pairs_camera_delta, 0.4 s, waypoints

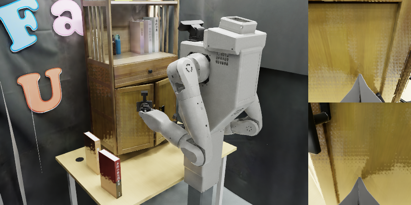R 73 183 2020, -96 -1 29, 27 -33 90, 0. L -72 4 1834, -10 -26 96, 99 -3 10, 0. Camera 1067, 0 -94 -34

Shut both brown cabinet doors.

R: position x=-25 y=-10 z=+20 rotation rx=-0.1 ry=+2.4 rz=+1.0 | L: position x=-13 y=-10 z=+24 rotation rx=+0.2 ry=-2.1 rz=-0.8
